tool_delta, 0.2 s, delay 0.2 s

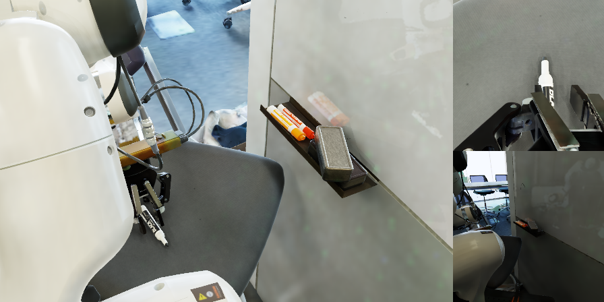R -155 768 652, 27 84 -47, -84 -3 -54, 35. Camera 765, 0 66 75, 100 0 0

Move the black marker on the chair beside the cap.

R484491509503500501501
